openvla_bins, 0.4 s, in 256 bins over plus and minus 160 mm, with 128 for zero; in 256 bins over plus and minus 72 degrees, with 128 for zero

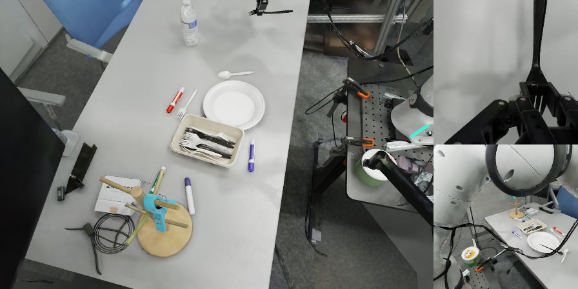R 172 -541 1175, 1 47 88, 8 88 -47, 25. Camera 893, -1 -47 -89

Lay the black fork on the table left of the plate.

128 128 128 128 128 128 0
